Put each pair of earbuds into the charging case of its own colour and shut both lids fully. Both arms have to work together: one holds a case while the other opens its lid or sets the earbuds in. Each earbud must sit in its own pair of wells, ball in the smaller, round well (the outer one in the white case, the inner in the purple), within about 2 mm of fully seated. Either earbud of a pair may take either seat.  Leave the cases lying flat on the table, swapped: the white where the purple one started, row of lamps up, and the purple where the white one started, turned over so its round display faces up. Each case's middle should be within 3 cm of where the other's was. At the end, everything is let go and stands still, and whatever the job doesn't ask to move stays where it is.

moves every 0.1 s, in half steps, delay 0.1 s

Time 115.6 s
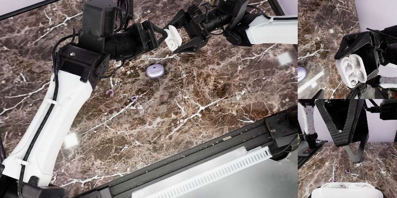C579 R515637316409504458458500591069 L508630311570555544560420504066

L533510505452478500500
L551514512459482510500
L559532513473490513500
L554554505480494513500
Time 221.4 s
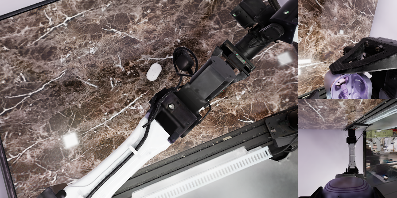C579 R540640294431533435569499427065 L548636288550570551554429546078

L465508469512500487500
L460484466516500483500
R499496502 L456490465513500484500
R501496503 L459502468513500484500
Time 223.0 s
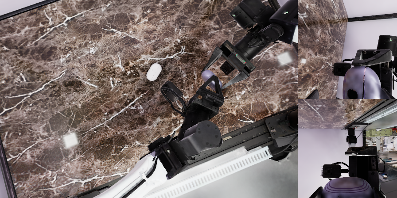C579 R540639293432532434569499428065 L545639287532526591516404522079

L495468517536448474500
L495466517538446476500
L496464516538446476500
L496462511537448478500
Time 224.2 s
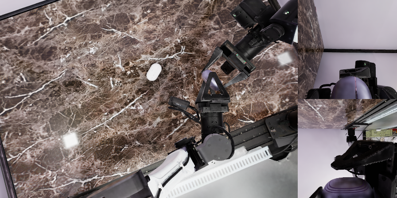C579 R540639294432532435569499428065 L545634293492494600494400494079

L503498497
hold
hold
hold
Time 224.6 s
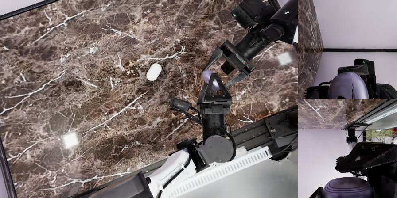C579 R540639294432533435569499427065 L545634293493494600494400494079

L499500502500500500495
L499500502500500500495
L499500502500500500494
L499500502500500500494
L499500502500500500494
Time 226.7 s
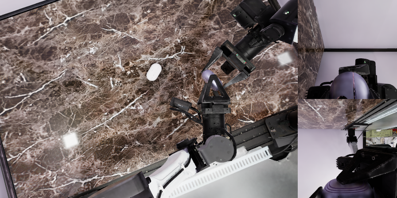C579 R540639294432532435569499427065 L546634293493494600495400494048

hold
hold
hold
hold
R500502500501500498526
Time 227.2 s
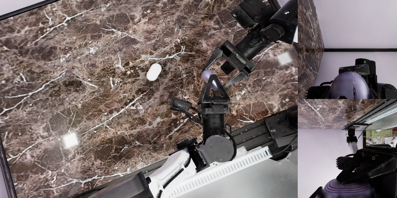C579 R540639294432532435569499427065 L546634293493494600495400494048

R500502500501500498526
R500502500501500498518
L498504499
L498506499
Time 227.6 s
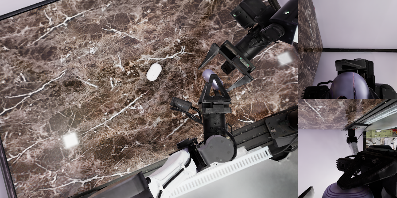C579 R540640294432533435569499427090 L546633293493494600493400493048

L498506499
L498506499
L498506499
L481508484
L465510469
L455516462500504506500
L456500461501506507500
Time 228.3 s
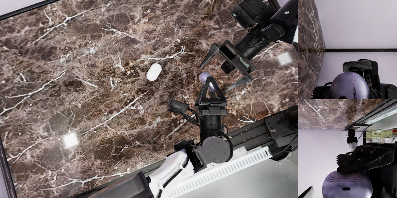C579 R540640294432533435569499427090 L543638291493495600497400495048

R518500525500510500500 L476478473505512509500
R536500549500520500500 L496470483507518514500
R551500570500530500500 L509474493507522520500
R546500557499524502500 L509480495506518517500
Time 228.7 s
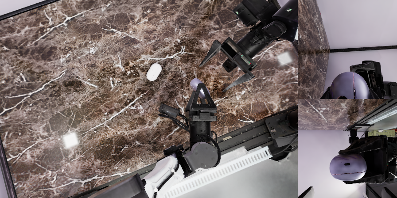C579 R542640298429533439565498424090 L539641288497496600503400496048

R548500547501522503500 L511486500507518520500
R552504542501522503500 L510486506506520522500
R561504557499528502500 L511490511507520526500
R551504544501522503500 L504492510504516523500
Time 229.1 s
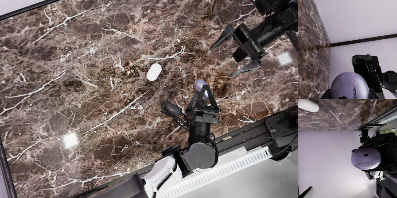C579 R549639308420534450553498415090 L542643287506495600513401494048

R550502542501522503500 L507494509503516525500
R548502541501522503500 L511500509504518527500
R559502556499528502500 L513504510504520532500
R549502544501522503500 L507500509502516527500
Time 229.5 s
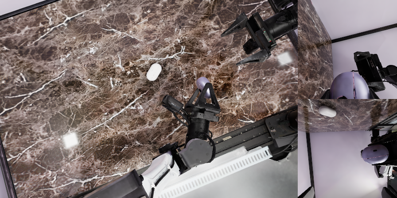C579 R557639318414534461541498409090 L544644289514494599522403491048

R547504543501522503500 L507506509501516529500
R547502545501522503500 L510510508503518531500
R557502562501528503500 L513510510502520533500
R545502548501524503500 L508508507502516527500
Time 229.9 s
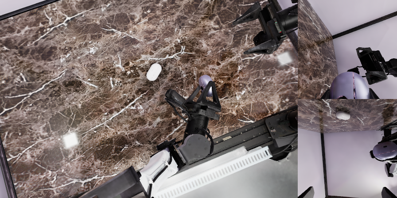C579 R565639326410534473528498404090 L547647290522496597532406489048

R543502550501522503500 L508510507501516529500
R542502556501524503500 L510508508503518529500
R554502574501530503500 L513510510504520534500
R544502563501526503500 L507506509502516527500
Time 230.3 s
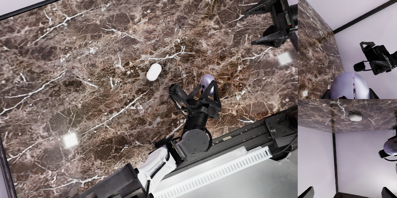C579 R572639334407534485515498401090 L548650291530499595542410486048

R523502539501514503500 L512508513504518532500
R506502517 L517510516505524536500
R501502509 L525512519506528543500
R501502507 L527510524505530545500
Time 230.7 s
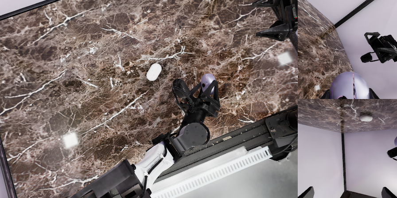C579 R577639339406534493507498400090 L550656292538505592554418482048

R501502507 L532508523507532546500
R501500507 L534512522507534548500
R502500505 L535518521506534550500
R503498503 L532522522506534550500
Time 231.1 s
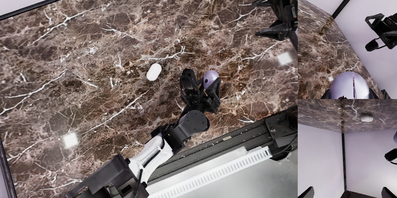C579 R577640339406534493507499400090 L553660294549513586567431473048

R501496503 L532528522505534552500
R502496501 L530538521505534552500
L529548520504534553500
L527554519504534555500
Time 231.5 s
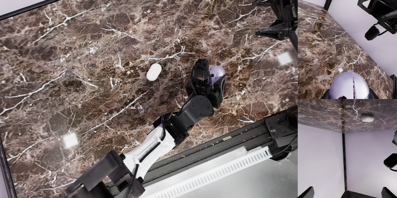C579 R577640340406534493507499400090 L556662297557523579575447461048

L525554519504534555500
L523548518504534555500
L520546519504534555500
L520548519502534555500
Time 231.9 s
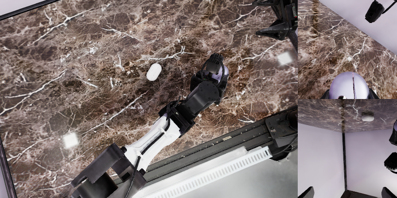C579 R577640340406533493507499400090 L559668300562536570579466448048

L519550518502532555500
L515554517502532555500
L510558513501532556500
L506560511501534556500
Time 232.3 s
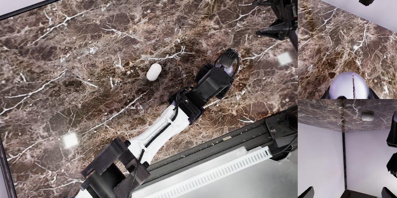C579 R577640340406533493507499400090 L562673303562549562576485436048

L501560509500526543500
L493562506498518532500
L488552502496510520500
L490542503498504510500
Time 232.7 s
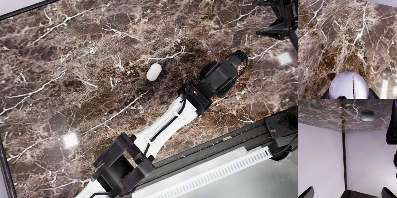C579 R577640340406533493507499400090 L563680304558560555569499428048

L495528507
L498518510
L498516510
L498520510
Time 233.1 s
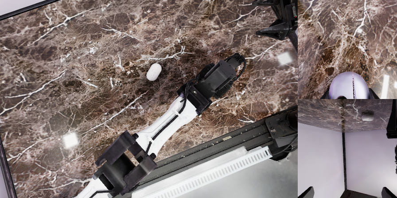C579 R577640340406533493507499400090 L562684303557563553569500427048

L498526510
L496532509
L497534507
L495532507
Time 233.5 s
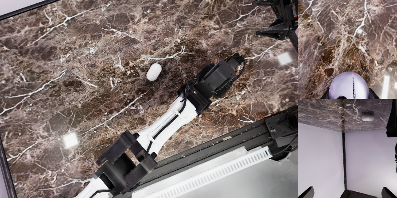C579 R577640340406533493507499400090 L562685304557562554569500427048

L495526507
L495522507
L495520507
L495520507
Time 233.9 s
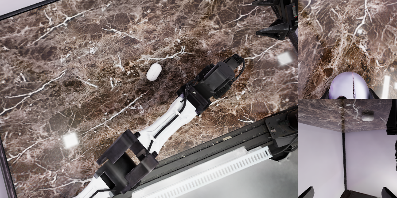C579 R577640340406533493507499400090 L562686304557562554569500427048

L493520506
L494520504
L494514504
L499504504
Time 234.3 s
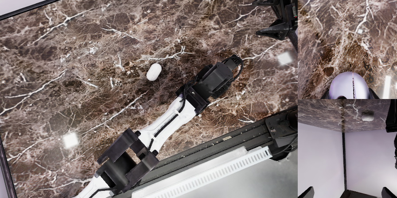C579 R577640340406533493507499400090 L561688304557562554569500427048

L502496501
L503496499
L503496499
hold
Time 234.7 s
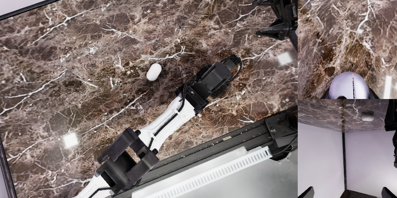C579 R577640340406533493507499400090 L561689305557562554569501427048

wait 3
L501498498500502500523
L501498498500500500523
L501498498499500502517
hold
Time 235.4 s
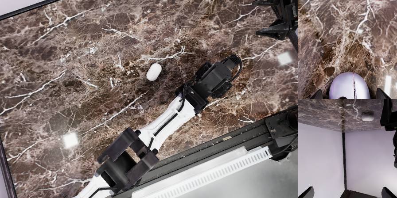C579 R577640340406533493507499400090 L561689305557562554568500427070

hold
hold
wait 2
L495476496
L491456494
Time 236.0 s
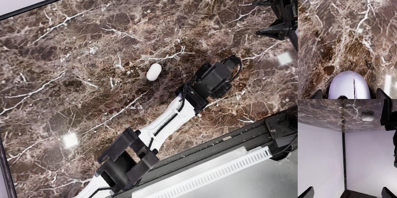C579 R577640340406533493507499400090 L561689304557563553568500427070

L485432490
L480406485
L469370475504500495500
L461342467507500494500
